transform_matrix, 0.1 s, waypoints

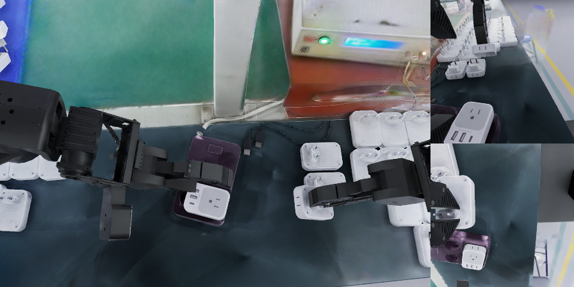R 274 -186 128, 0 58 -82, 2 82 58, 14. L 303 -5 144, -5 -80 -59, 10 58 -81, 103. Camera 168 3 757, 32 -1 -95, -3 -100 0
right matrix: -1.000 0.016 -0.003 0.274 0.011 0.816 0.578 -0.186 0.012 0.578 -0.816 0.128; gripper: 0.014
left matrix: -0.993 0.103 -0.055 0.303 0.105 0.584 -0.805 -0.005 -0.051 -0.805 -0.591 0.144; gripper: 0.103

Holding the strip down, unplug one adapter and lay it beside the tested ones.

right matrix: -1.000 0.015 -0.004 0.269 0.011 0.868 0.497 -0.194 0.011 0.497 -0.868 0.122; gripper: 0.000
left matrix: -0.992 0.116 -0.056 0.299 0.118 0.638 -0.761 -0.003 -0.053 -0.761 -0.646 0.140; gripper: 0.102
